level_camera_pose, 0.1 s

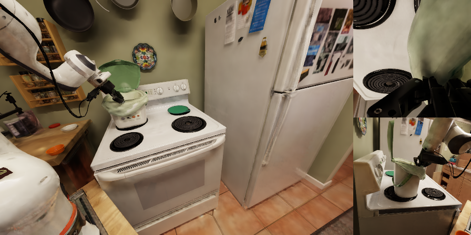R -351 206 714, 46 86 23, -31 -9 95, 7. Camera 394, -4 42 91, 100 9 0
R412551429546586523469491595007

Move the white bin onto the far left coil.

R412552430546586522469492595004
